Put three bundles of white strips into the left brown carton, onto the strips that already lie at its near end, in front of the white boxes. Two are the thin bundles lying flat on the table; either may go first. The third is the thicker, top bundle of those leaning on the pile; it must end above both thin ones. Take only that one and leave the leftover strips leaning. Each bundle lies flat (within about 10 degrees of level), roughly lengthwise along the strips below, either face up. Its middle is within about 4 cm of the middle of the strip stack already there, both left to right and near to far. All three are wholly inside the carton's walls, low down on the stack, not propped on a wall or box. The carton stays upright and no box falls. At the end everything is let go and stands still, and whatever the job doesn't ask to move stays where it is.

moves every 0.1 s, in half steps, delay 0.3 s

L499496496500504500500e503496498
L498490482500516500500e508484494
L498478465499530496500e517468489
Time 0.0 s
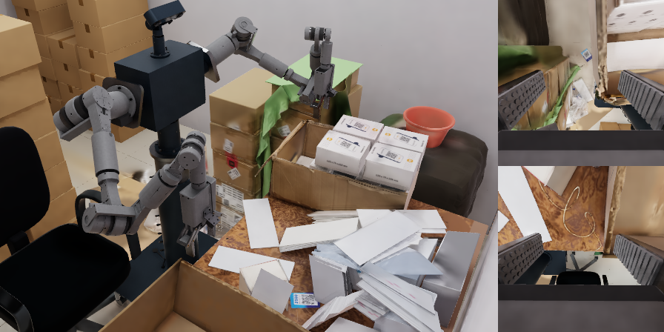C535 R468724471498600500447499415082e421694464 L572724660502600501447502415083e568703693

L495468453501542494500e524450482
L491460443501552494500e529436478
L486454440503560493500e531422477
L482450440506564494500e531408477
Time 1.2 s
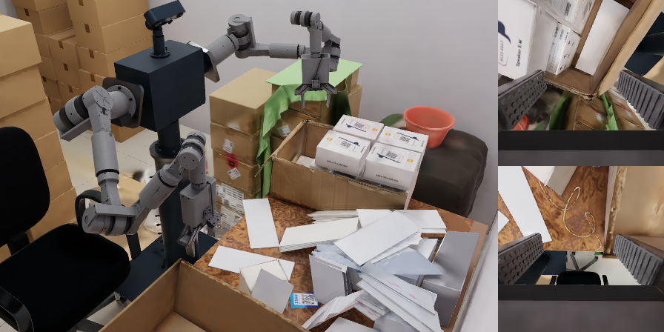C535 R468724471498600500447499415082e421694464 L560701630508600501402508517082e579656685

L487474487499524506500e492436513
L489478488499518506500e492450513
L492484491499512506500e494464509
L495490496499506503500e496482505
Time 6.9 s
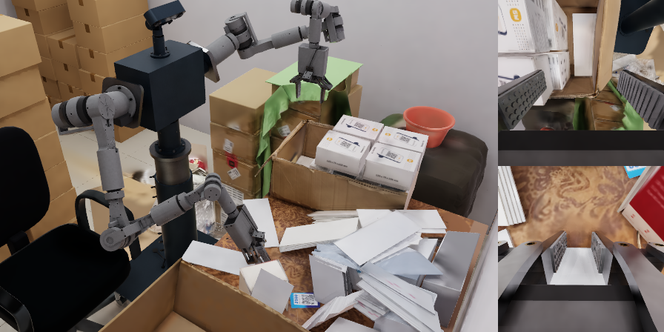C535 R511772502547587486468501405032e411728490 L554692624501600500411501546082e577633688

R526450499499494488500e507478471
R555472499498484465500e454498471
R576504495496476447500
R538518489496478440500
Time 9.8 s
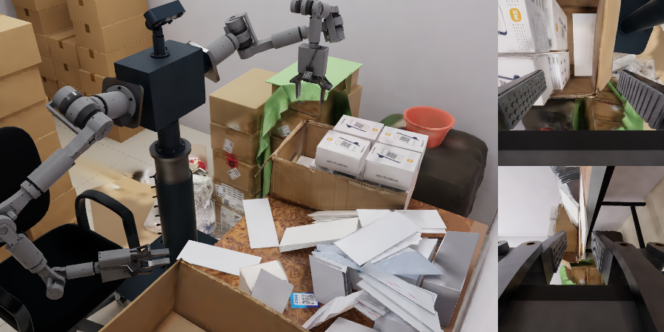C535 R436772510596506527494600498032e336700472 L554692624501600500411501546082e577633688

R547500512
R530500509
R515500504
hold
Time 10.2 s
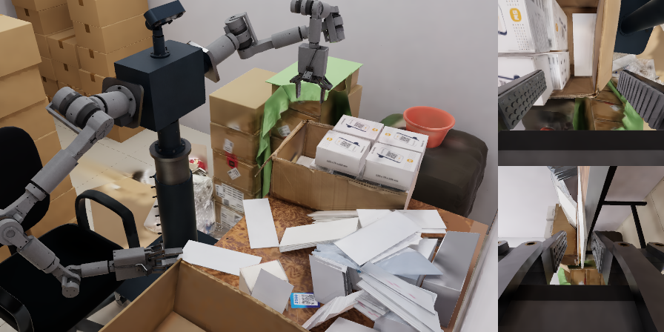C535 R448772513596505528495600499032e339703472 L554692624501600500411501546082e577633688

hold
hold
R500500500500500500468 L490506471492494510460
R500500500500500500468 L480512441487486521460
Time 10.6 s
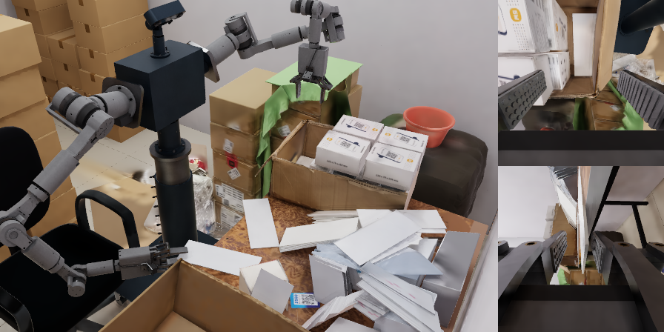C535 R449772513596505528495600499032e340704472 L554692624501600500411501546082e577633688

R500500500500500500479 L472518418484476530462
L466520402482472534481
L467520400482472534500
L467520400483472536506
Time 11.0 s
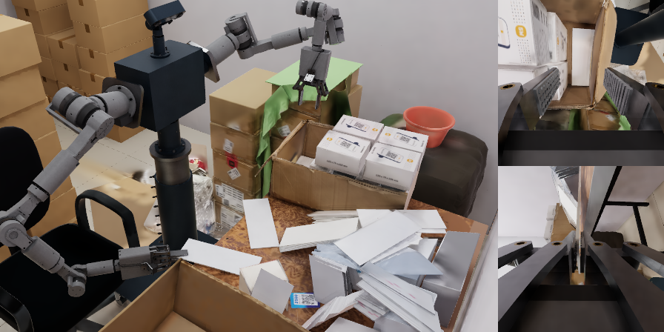C535 R450772514596504528496600499003e340704472 L550694613488599490407492537035e577637687

L467520400484472537500
L469520400484472537500
R497482499 L470518397484472537500
R493464497 L470518397485470539500
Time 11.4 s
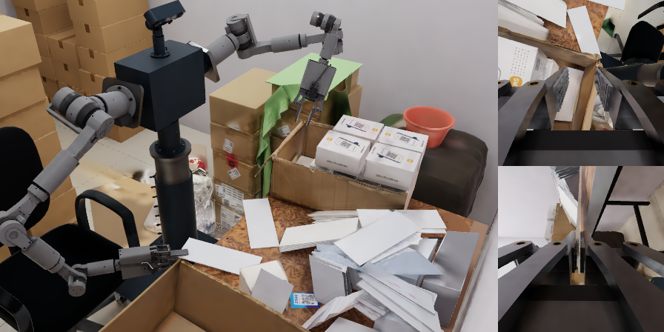C535 R450772514596505528496600499003e340704472 L544697593468591474406473521033e578645683

R496436498501500497497 L470518397486470540500
R501416497501500494497 L473516398486470540500
R542412508504506481497 L476518396486470540500
R583412519506512469497 L477520397488472539500
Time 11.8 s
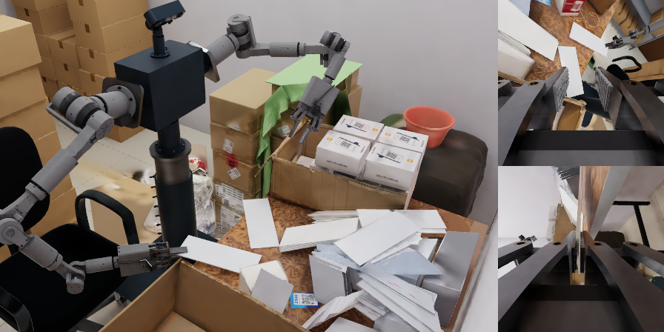C535 R449765513596504527496600499003e339701470 L537700567451572451416445504033e577659678

R608414522510518464497 L480522398488472539500
R622416517512522461497 L480522398487470538500
R626414517515524461497 L477524407489476531500
R626416512517526464497 L474524418491482523500
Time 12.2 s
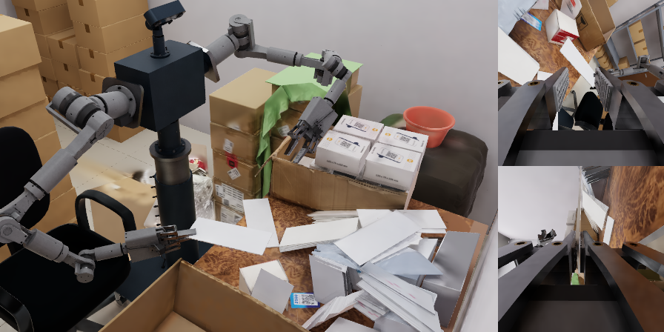C535 R464746516597485519514599503003e341707474 L532703543445549432437422495033e574673672

R603430511514522471497 L476522439496490512500
R580444509512518478497 L474520462
R543466507507510488497 L484508479
R511490502 L494498494
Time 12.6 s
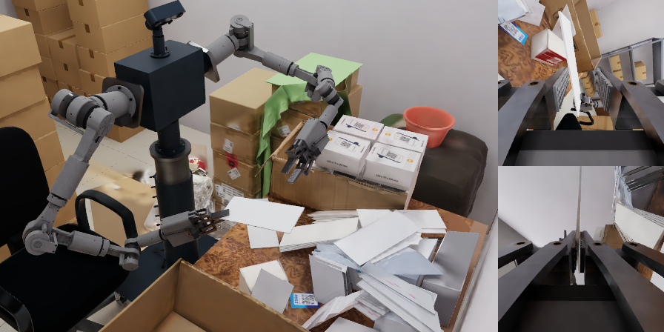C535 R489729518591459499540591508003e352728490 L527708525448534421454412492033e568683664

hold
hold
hold
hold
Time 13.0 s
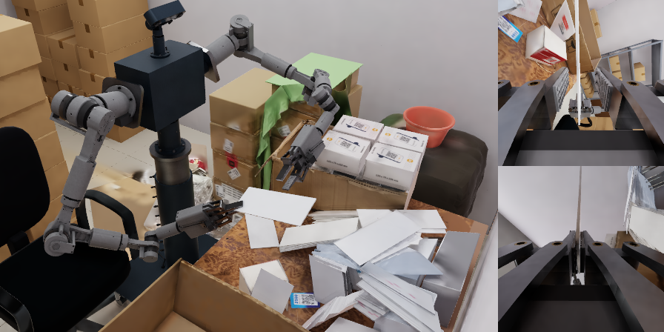C535 R495726519589455494545589509003e359734497 L525709523448534422454412492033e566685660

L490506485498500501496
L479514473
L471518464
L468520459
L473514467
L481508479
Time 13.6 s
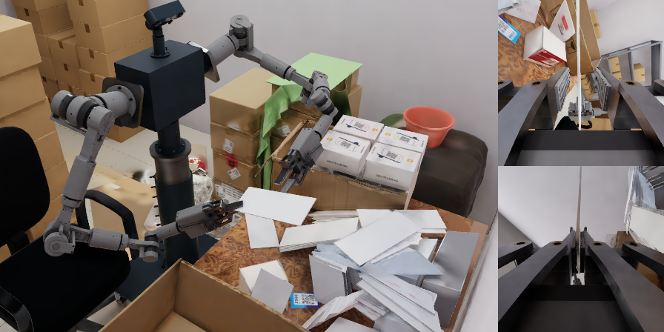C535 R495726519589455494545589508003e359734497 L523711518448533421454411492030e563686657

L491504489
L497502495
hold
hold
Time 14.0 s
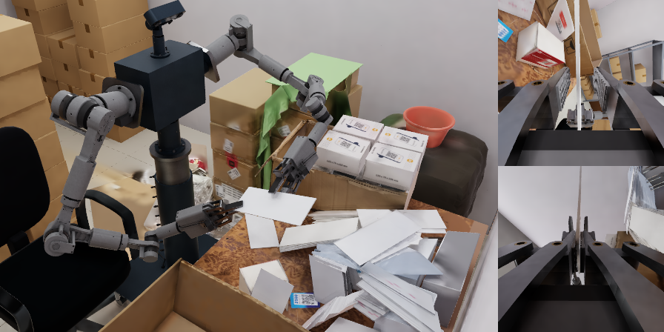C535 R495726519589455494545589508003e359734497 L519713513448533421454411492030e560687651

hold
hold
L500500500500500500470
L501500502500500500470
L500500500500500500482
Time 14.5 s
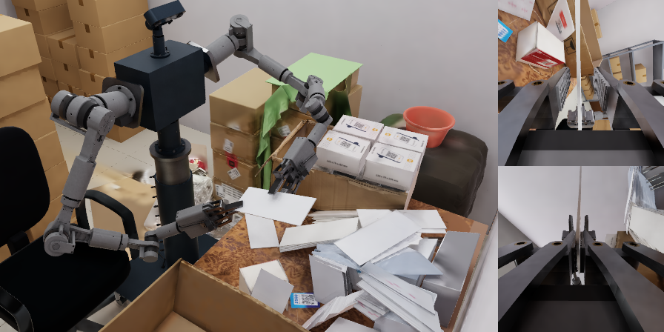C535 R495726519589455494545589508003e359734497 L519714513448534421454411492030e559687651

hold
hold
hold
hold
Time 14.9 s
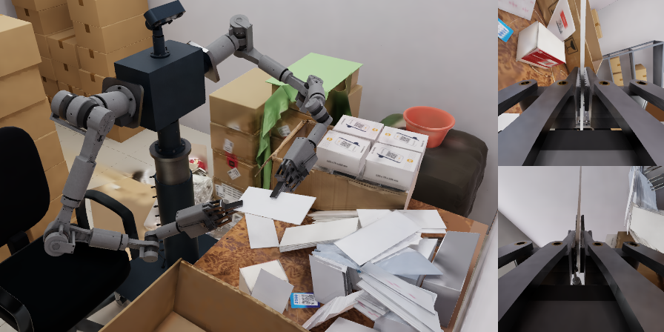C535 R495725519589455494545589508003e359734497 L519714513448534421454411492003e559687651

hold
hold
hold
R500500500500500500540
R500500500500500500540
R500500500499500498536
R500500500500500500516
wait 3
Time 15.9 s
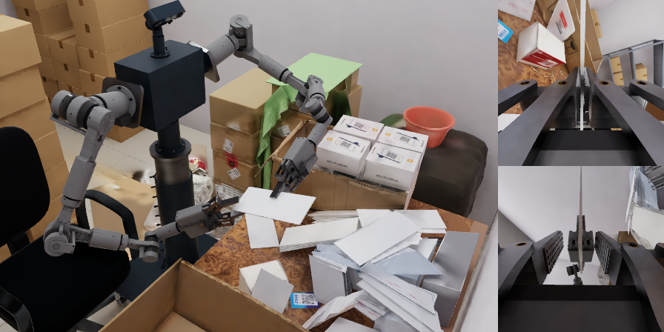C535 R495726519589455494545589509043e359734497 L519714513448534421454412492003e559687651

hold
R479510502
R458522502
R447534511499498503500 L511488538508510497497
R442542517498496504500 L524478575516520494497
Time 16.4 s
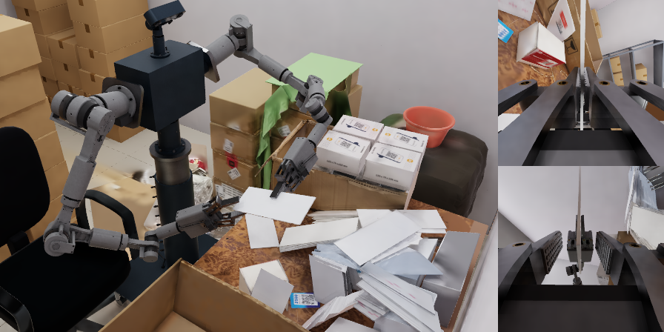C535 R493725519589454493546588508043e357734497 L519714513448534421454412492003e560686651

R457550536495488511500 L539464601517526489497
R475556553494482516500 L546456623519530485497
R490560572493478519500 L548454626519530482497
R502564583490474521500 L550458625517530479497
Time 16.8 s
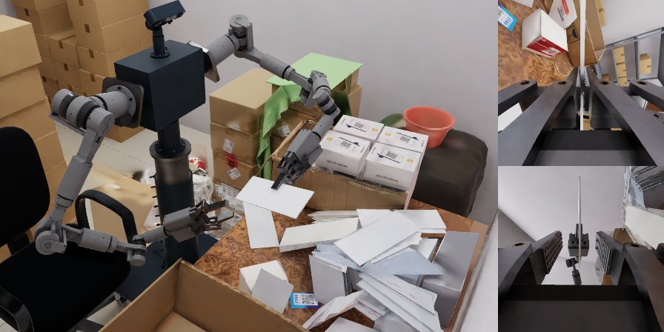C535 R482734523591458498542590509043e352732496 L522711528440544434449415490003e564679655

R503562584488472522500 L548464629518534476497
R503562584488474522500 L548468629516534473497
R503562584490474521500 L552474629513536469497
R503562584490474521500 L555482629515538468497
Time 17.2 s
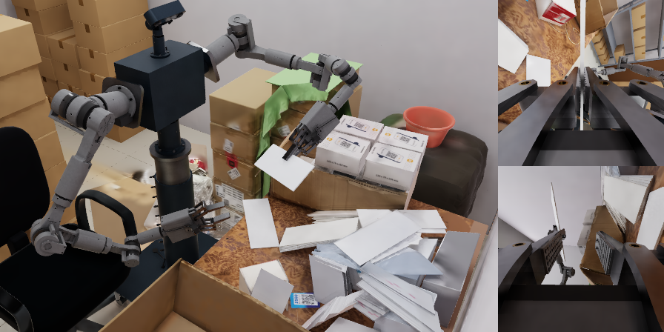C535 R481748540595474518525597508043e353729492 L532703557434562458434425493003e571665661

R503564584488474522500 L558488627513540465497
R502562585488472522500 L562494629512544463497
R512550576492478517500 L567502626513548462497
R521538568494484513500e549514506 L569508622512554461497
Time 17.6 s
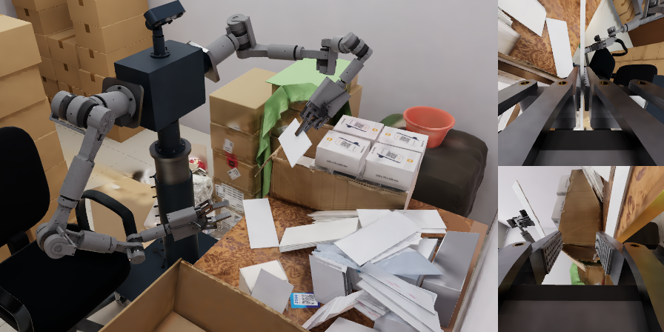C535 R482763560592492539507600503043e361729487 L544699585443581484418444509003e574653666

R526524550496490508500 L558508598509546467497
R529508533497494502500 L548506576508538473497
R517502515 L527504540506520487497
R505498504 L506500508
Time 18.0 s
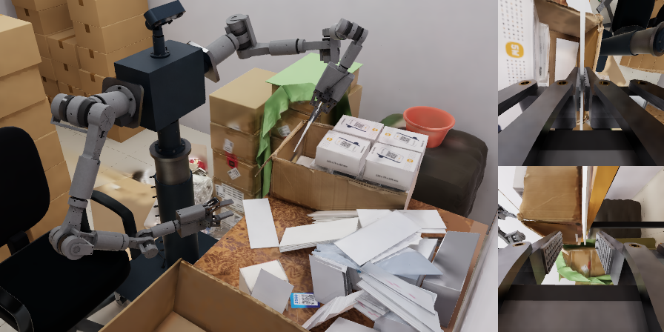C535 R485772574586504551496600498043e370730486 L558700611466594509414466537003e575646670

hold
hold
hold
R517502511500500500493 L491532504
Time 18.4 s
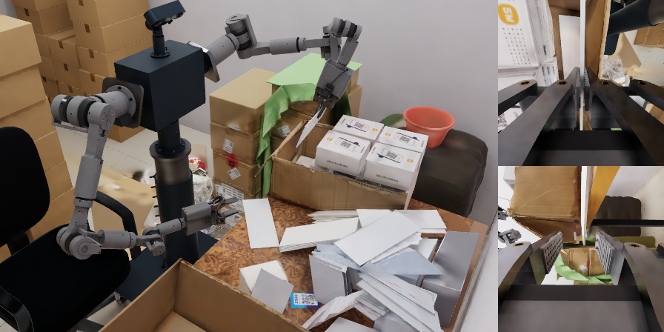C535 R488772576585505552496600497043e374732488 L561700616473595514415470544003e576646673

R535502520500500500493 L482562509
R542502527502500499494 L475588517
R549500530 L472606519
R537500523 L468612521
R524498515 L468610521
R513498508 L470602520
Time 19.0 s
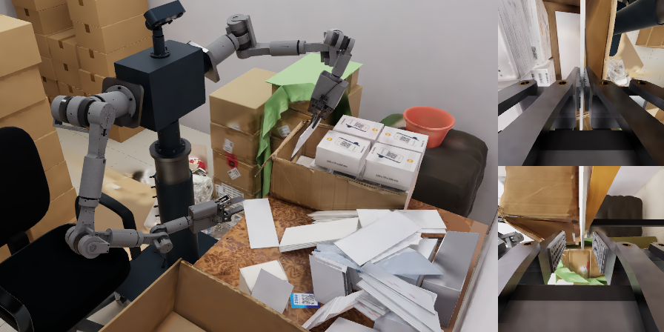C535 R496773581585505552496600498035e379734491 L556718618473595513415470544003e577654677

L472596519
L477572516
L484554513
L488536508
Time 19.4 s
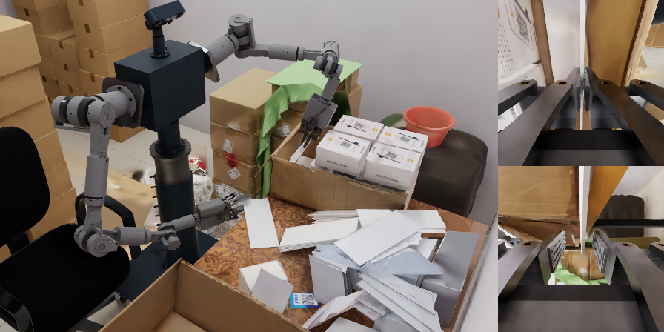C535 R499773583585505552496600498035e382735494 L550740621474596513415470544003e578665682

L490526507
L495514503
L499504503
hold
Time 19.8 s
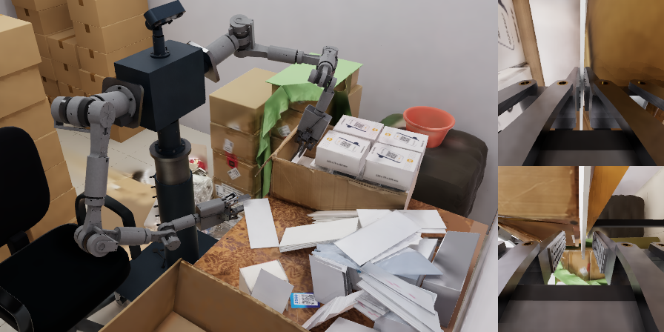C535 R499773583585505552496600498035e383735494 L547748623473595514415470544003e578670683

hold
L500502500500502500521
L500500500500500500521
L500500500500500500519
L500502500500500500506
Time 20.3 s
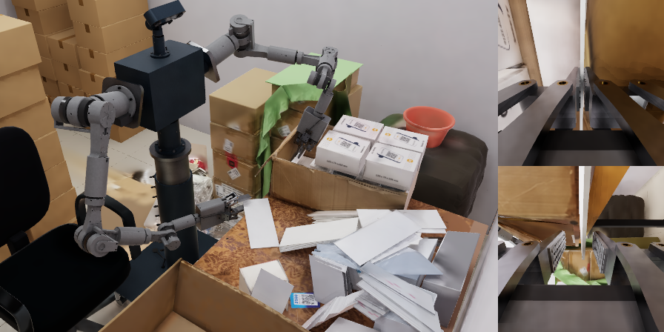C535 R499773583585505552496600498035e383735494 L547749623473595514415470544004e577671684

hold
hold
hold
L507502496497500495500
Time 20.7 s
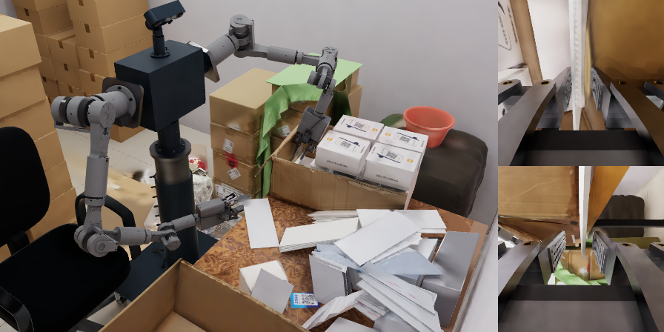C535 R499773583585505552496600498035e383735494 L548749623474595514415470544022e577671684

L514504493494500487500
L519510489491500482500
L524512489488500479500
L522514490489502476500
L522516490488502474500
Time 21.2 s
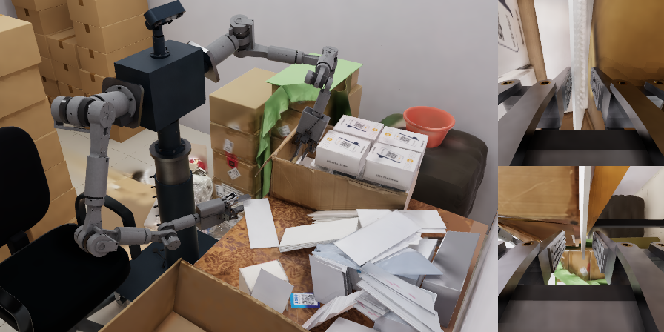C535 R499773583585505552496600498035e383735494 L550750621481598509413479545022e578671685

L517498493489500481500
L511480498495500489500
L503436498497500495500
L501394497
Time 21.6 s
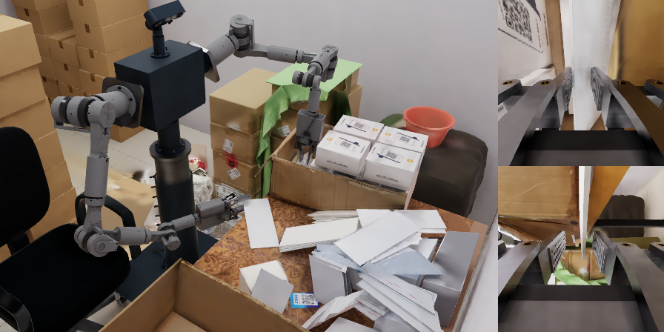C535 R499773583585505552496600498035e383735494 L554752619498600501411498546022e578669687

L503368493
L501354494
L501378494
L500404493
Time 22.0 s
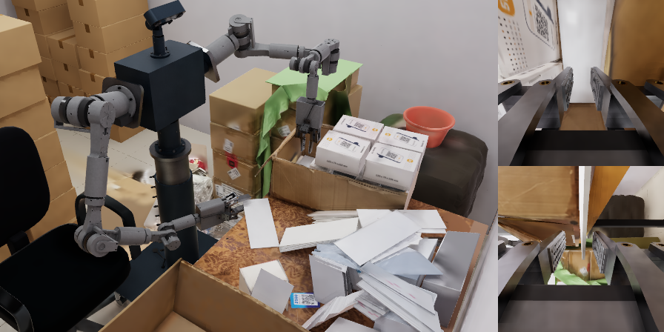C535 R499773583585505552496600498035e383735494 L554733620500600501412500547022e579660687

L501448494
L502486496
hold
hold
